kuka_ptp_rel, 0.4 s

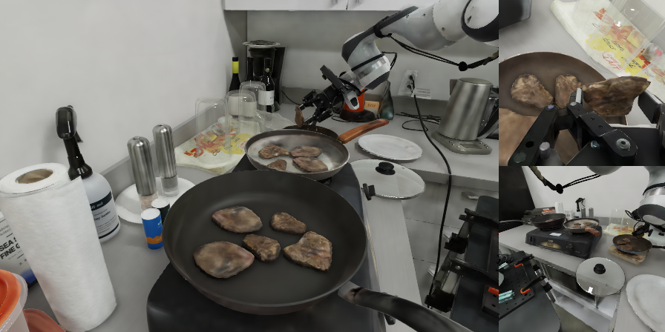R joints -38 61 10 -65 56 123 42, 771 -273 133, 58 59 -57, 82 -46 35, 68. Camera 257 649 481, 56 -68 -48, -77 -64 1

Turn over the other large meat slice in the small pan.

PTP_REL {A1 -4.53, A2 5.93, A3 6.22, A4 0.47, A5 8.21, A6 -0.43, A7 -4.82}
GRIP(27.9)
